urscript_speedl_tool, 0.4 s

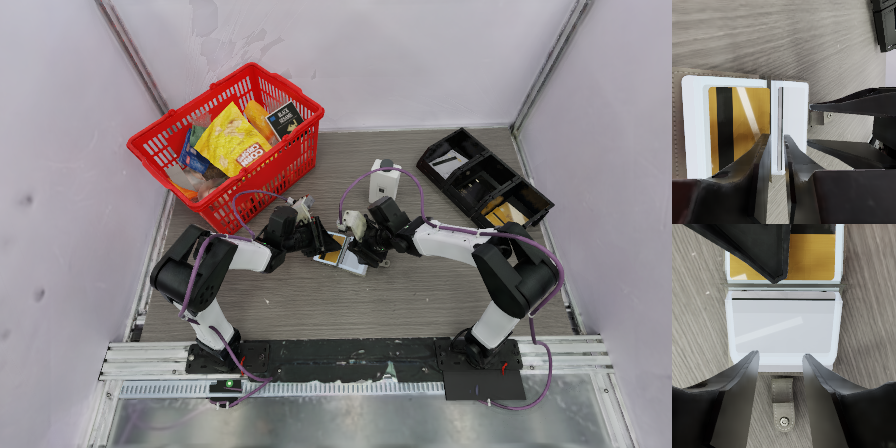R 45 917 436, -60 77 21, 32 -1 95, 39. L -32 910 462, 73 51 45, 63 -75 -19, 11. Camera 952, -3 86 50, 100 3 0

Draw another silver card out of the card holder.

speedl(in_tool([-0.020, 0.000, 0.006, 0.00, 0.00, 0.00]), a=5) # right
rq_move(138) # right
speedl(in_tool([-0.002, -0.002, 0.008, -0.01, 0.00, -0.02]), a=5) # left
rq_move(222) # left
